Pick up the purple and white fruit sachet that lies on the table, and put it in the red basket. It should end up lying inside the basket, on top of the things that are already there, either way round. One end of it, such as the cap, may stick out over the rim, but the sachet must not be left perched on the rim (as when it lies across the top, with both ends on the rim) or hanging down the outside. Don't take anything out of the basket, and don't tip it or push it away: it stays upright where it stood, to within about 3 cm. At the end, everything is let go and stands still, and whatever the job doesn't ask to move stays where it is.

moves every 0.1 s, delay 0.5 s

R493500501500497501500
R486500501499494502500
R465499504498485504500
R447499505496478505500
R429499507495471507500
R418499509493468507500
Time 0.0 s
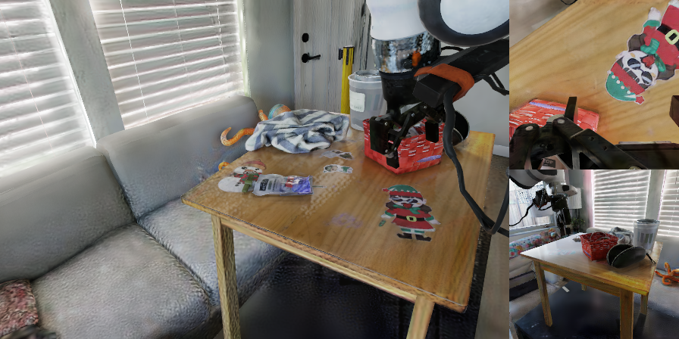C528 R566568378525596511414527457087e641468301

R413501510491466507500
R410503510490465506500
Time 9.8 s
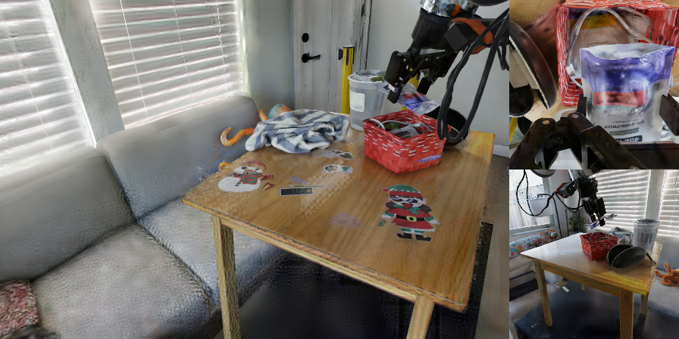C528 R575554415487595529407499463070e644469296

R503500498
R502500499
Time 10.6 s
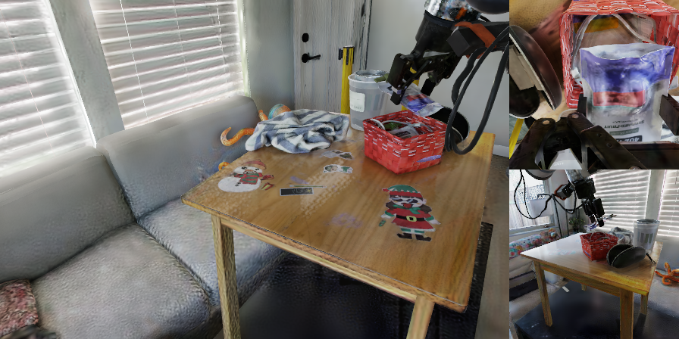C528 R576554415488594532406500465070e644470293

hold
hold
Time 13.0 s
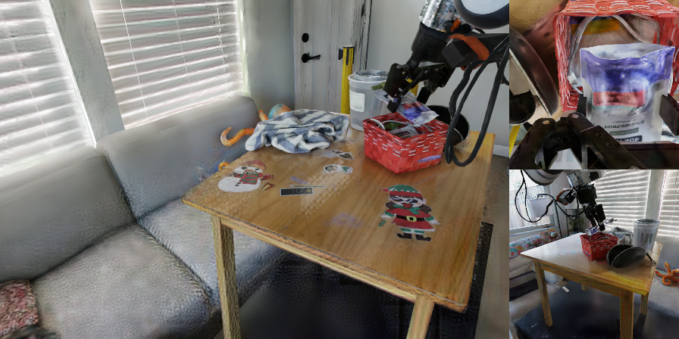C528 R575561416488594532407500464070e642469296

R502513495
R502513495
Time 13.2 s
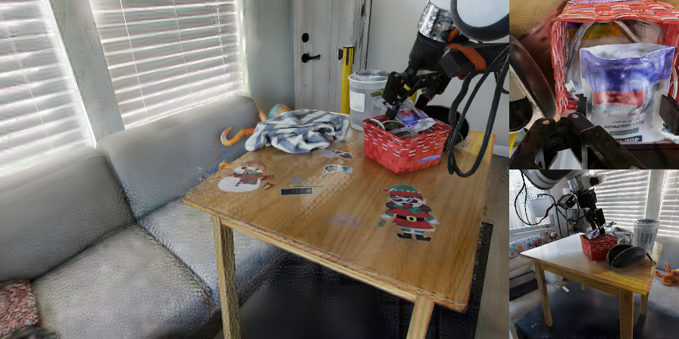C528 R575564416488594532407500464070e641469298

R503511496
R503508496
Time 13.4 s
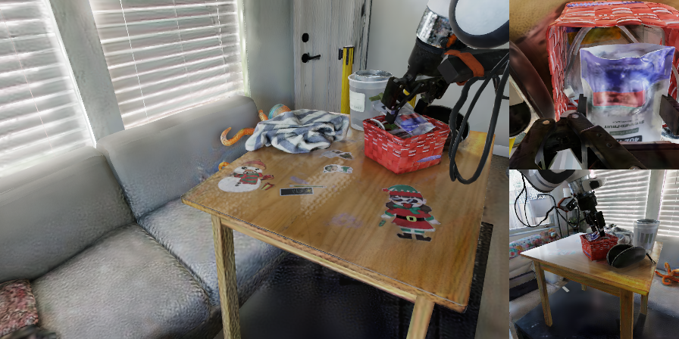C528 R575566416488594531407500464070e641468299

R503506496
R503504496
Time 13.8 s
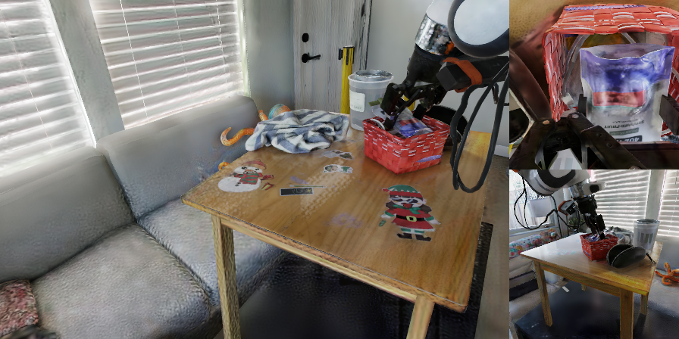C528 R575568416488594532407500464070e640468300

R503501497
R503500498
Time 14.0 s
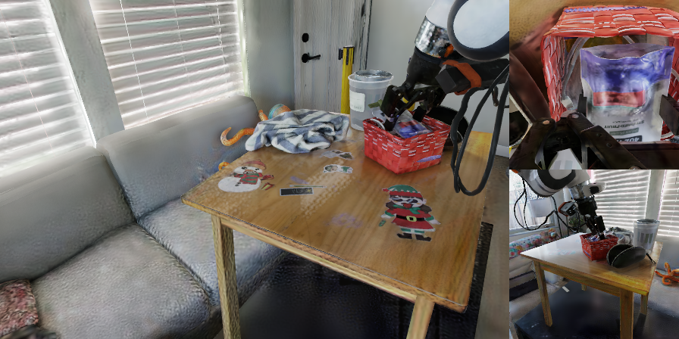C528 R575569416488594531407500464070e640468300

R502498499
R502497499
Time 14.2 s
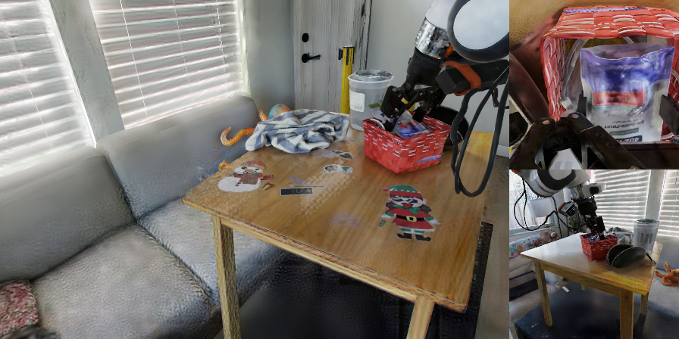C528 R575570415488594532407500464070e640468300

R502497499
R501498499
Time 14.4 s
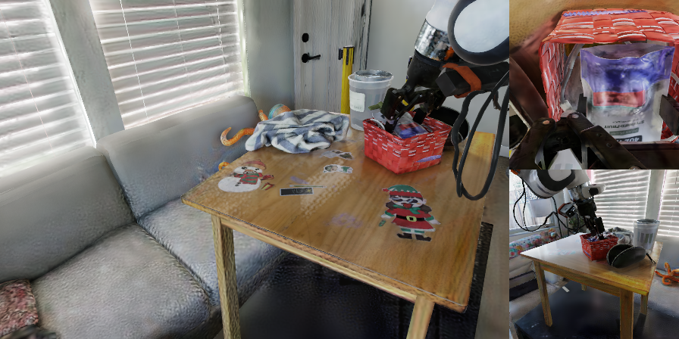C528 R575570415488594532407500464070e640468300

hold
hold
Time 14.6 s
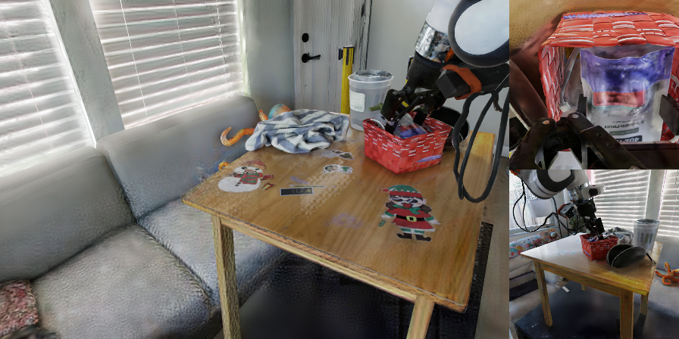C528 R575571415488594532407500464070e640468300

hold
hold
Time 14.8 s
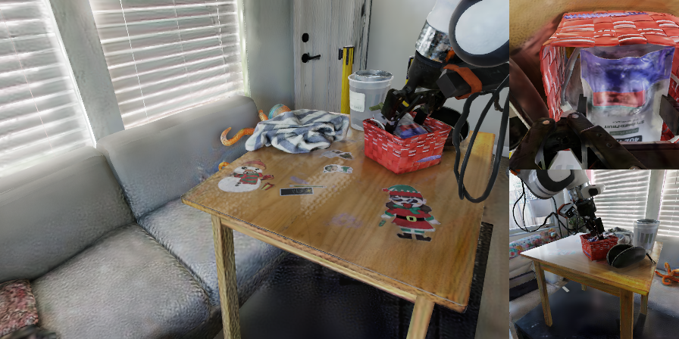C528 R575570415488594532407500464070e640468300

R500501500499499500514
R500500500499499500511
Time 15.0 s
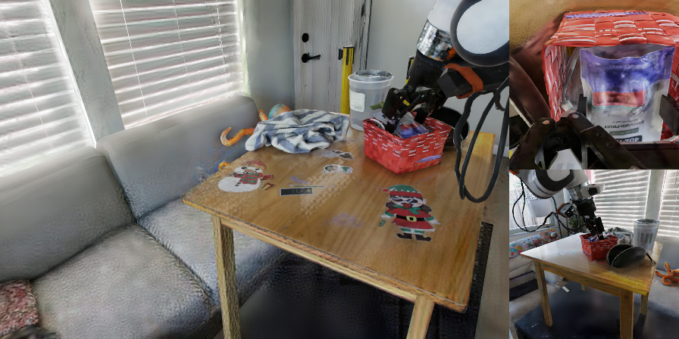C528 R575570415488594532407500465070e641468299

R500500500499499500511
R500500500499499500505
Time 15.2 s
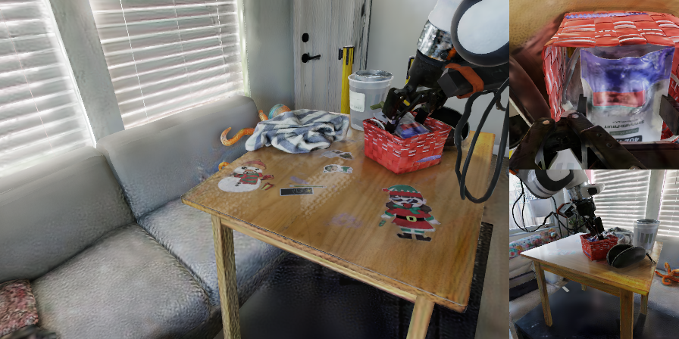C528 R575570415488594532407500464070e641468299

hold
hold
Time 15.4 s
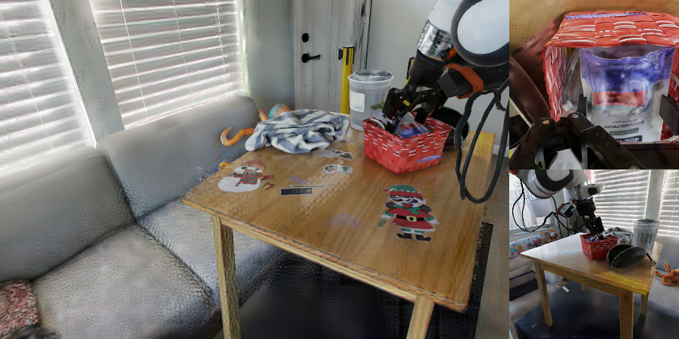C528 R575570415488594532407500464070e641468299

hold
hold
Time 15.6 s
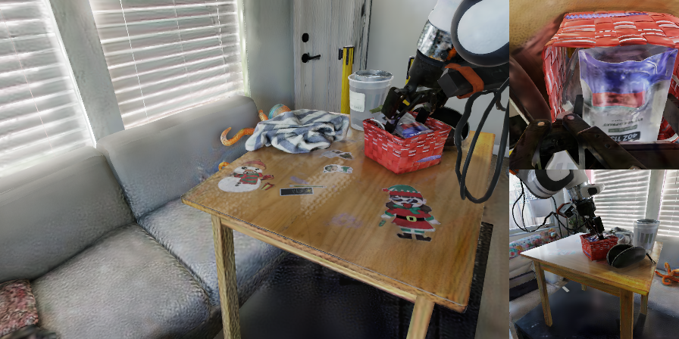C528 R575570415488594532407500465081e641468299

hold
hold
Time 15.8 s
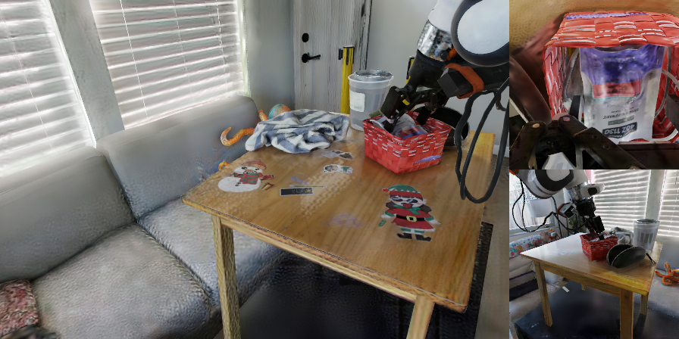C528 R575570415488594532407500465081e641468299

hold
R498494499
R498488498
R498474497
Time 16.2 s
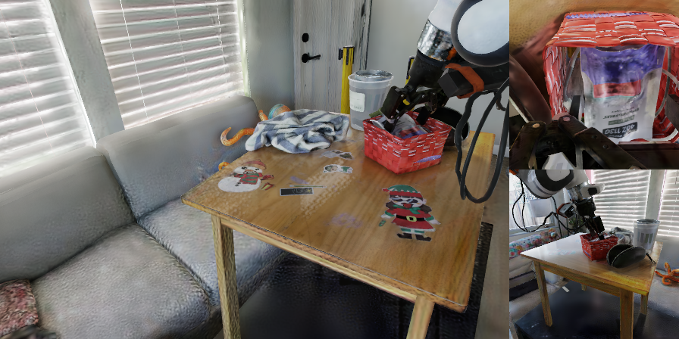C528 R576570415488594532407500464081e641468299

R499462495
R500452494500500501506
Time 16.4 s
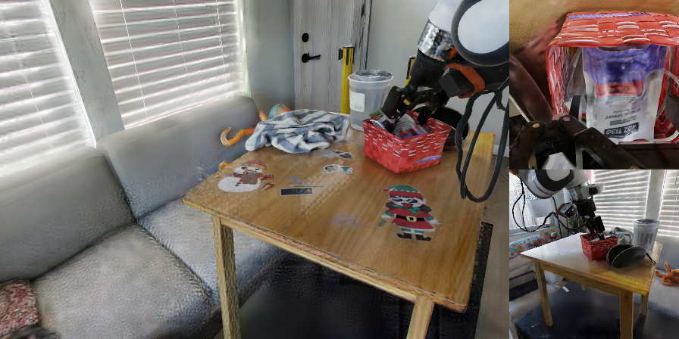C528 R576570415488594532407500464081e641468299

R500447493501500501506
R500451493501500501506
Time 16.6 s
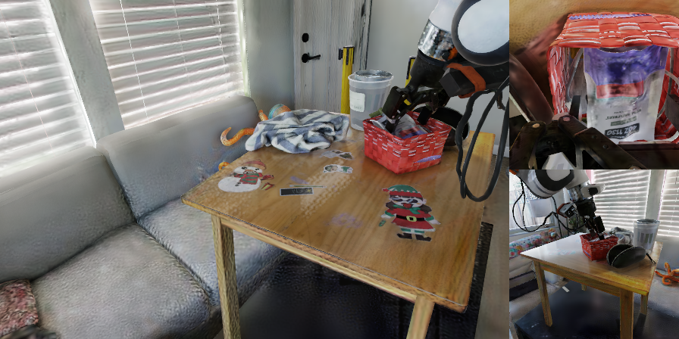C528 R576569415488594532407501464081e641468299

R500458493
R500474495
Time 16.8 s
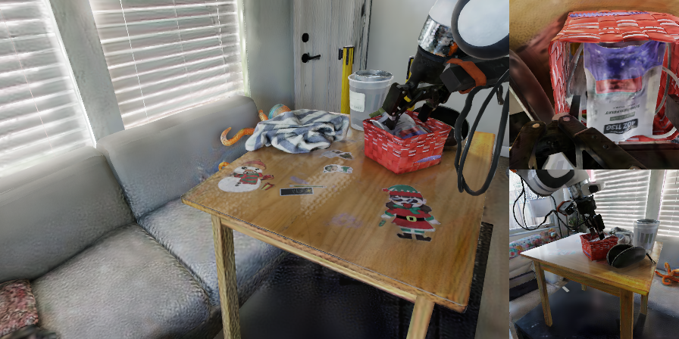C528 R576566415488594531407501464081e642469297

R499486497
R498495498
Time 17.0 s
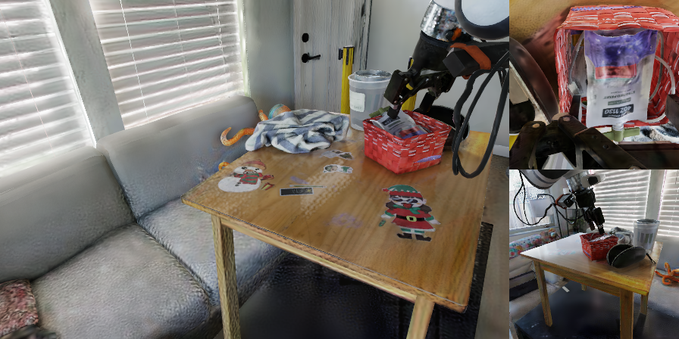C528 R576558414488594531407501464086e643469294

R498499499
R498499499
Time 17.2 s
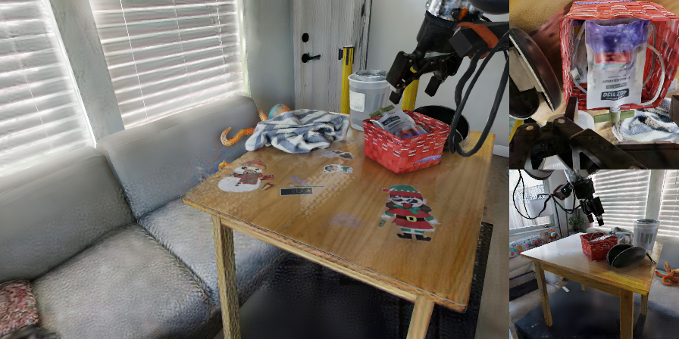C528 R576553413488594532407501464087e645470292

R498499499
R498499500
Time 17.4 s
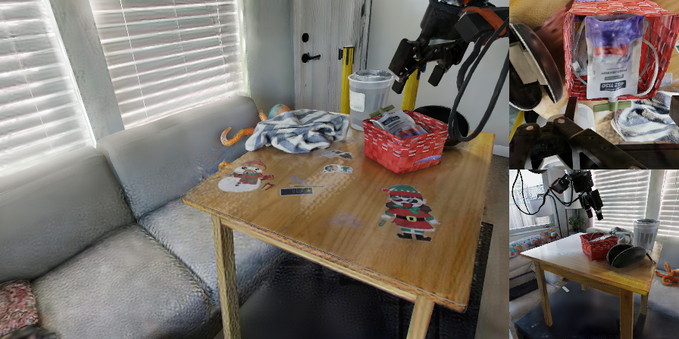C528 R577549413488594532407501464087e645471290

hold
hold
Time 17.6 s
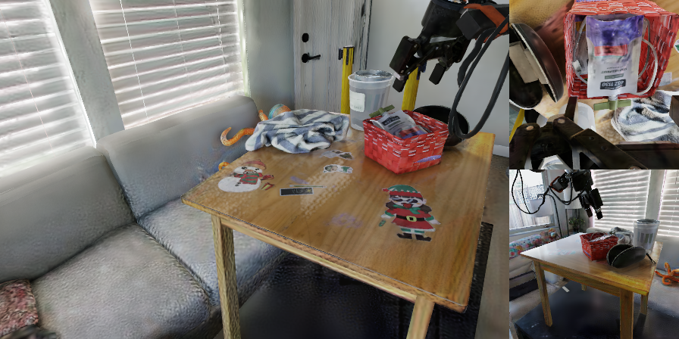C528 R577548413488594532407501464087e646471290

hold
hold
hold
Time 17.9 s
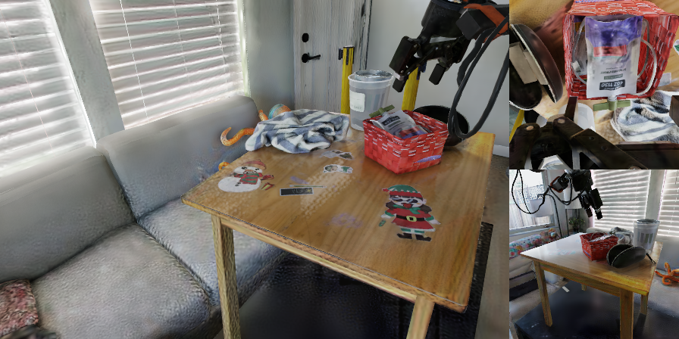C528 R577548412488594532407500464087e646471290

hold
hold
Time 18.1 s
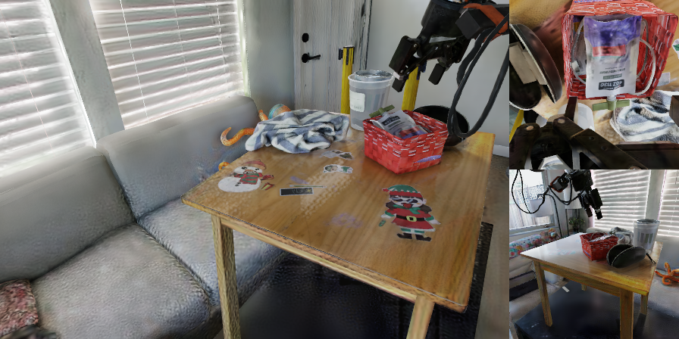C528 R576548412488594532407500464087e646471290

hold
hold
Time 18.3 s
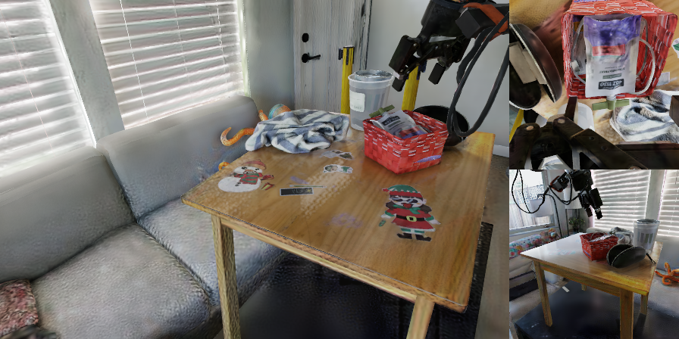C528 R576548412488594532407500464087e646471290

hold
hold
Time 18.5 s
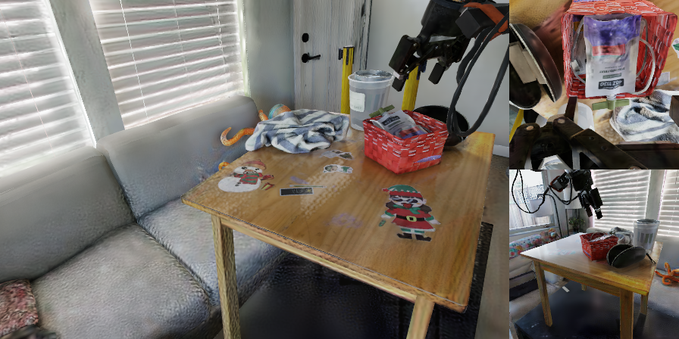C528 R576548412488594532407500464087e646471290

hold
hold
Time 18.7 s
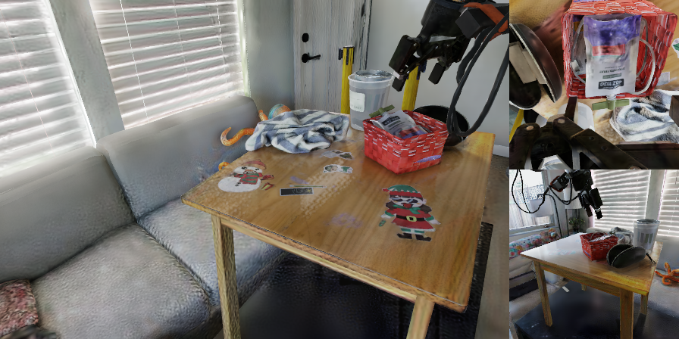C528 R576548412488594532407500464087e646471290

hold
hold
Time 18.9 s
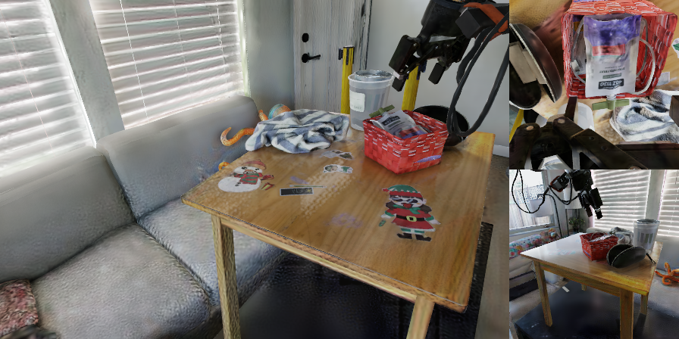C528 R576548412488594532407500464087e646471290

hold
